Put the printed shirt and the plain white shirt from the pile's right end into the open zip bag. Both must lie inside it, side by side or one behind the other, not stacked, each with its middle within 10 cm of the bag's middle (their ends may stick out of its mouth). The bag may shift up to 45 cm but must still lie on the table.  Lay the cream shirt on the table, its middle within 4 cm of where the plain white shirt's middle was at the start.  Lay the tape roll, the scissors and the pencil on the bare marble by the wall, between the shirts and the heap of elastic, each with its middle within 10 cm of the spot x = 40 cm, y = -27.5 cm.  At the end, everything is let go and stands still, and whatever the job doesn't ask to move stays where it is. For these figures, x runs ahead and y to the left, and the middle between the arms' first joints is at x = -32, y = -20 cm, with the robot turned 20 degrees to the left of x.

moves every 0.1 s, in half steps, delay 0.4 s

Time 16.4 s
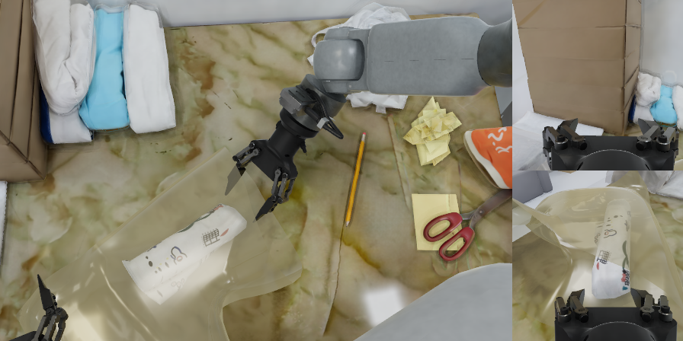C569 R494749335450566444431508572071e587636339 L412713292462526589592501539089e478695145

R481484576500530500500
R482490554500524500500
R479490551502526499500
R472488560499534498500
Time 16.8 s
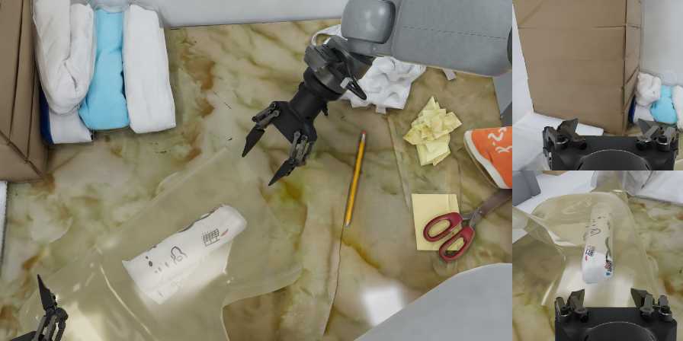C569 R499741348445567450438508578071e593632337 L412713292462526589592501539089e478695145

R461480555500536500510
R456482546500536500510
R453480528499536498507
R451480523499536498500
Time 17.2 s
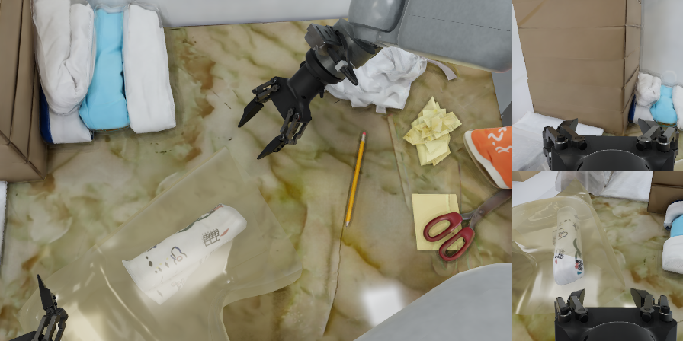C569 R495739360437568462456509589071e594632337 L412713292462526589592501539089e478695145

R445478512498536501500
R446480510498536501500
R450484502498534501500
R452486501500534500500
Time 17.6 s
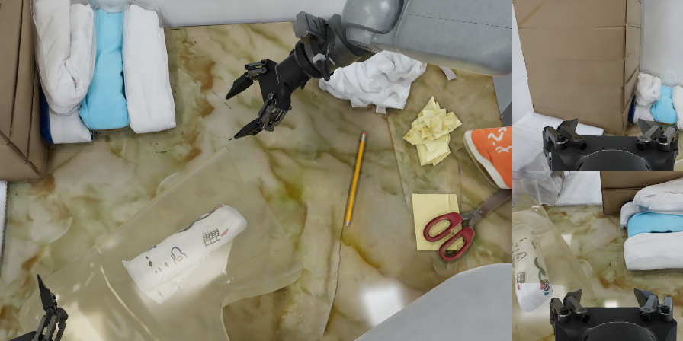C569 R487737370431569481482509598080e597630336 L412713292462526589592501539089e478695145

R457492498499536498500
R460498492497534499500
R463502489497534499500
R465506489497534499500
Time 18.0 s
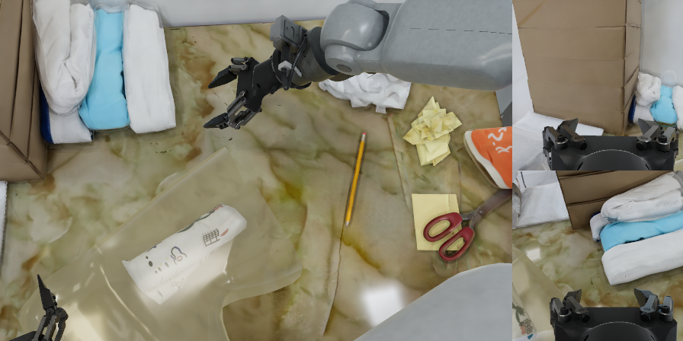C569 R477734373428570500509509599080e598630335 L412713292462526589592501539089e478695145

R468510485497534499500
R470512485498534501500
R472514484498534501500
R473516482496534499500
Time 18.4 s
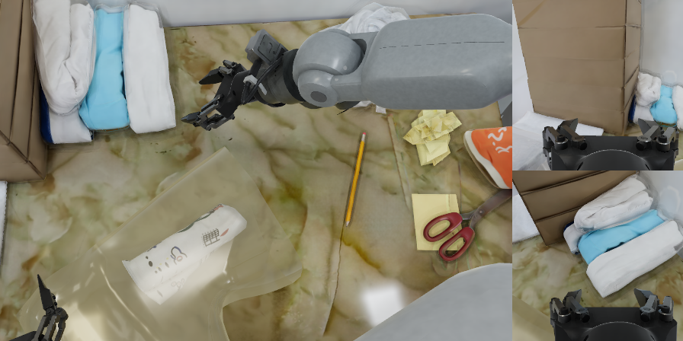C569 R471734375433571520537509593080e596632336 L412713292462526589592501539089e478695145

R471514482496532499500
R470514485497532499500
R470516487497534499500
R467516484497534499500
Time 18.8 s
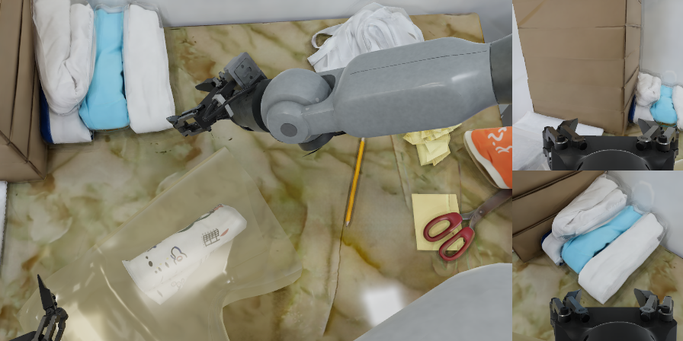C569 R467736375441572537560508579080e589636339 L412713292462526589592501539089e478695145

R468516487499534498500
R468516487499534498500
R468516487497536499500
R469516489497536499500
